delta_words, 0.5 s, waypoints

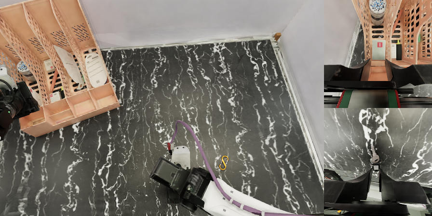R 41 714 2, -15 98 11, 98 13 11, 21. L -460 647 285, -27 69 67, 93 0 37, 43. Camera 750, 0 92 38, 100 0 0

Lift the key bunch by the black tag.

R right 6 up 47 away 17 tipaway 22 ccw 18 tipright 3 close 6 L right 58 up 43 near 38 tipaway 7 cw 12 tipright 3 close 26
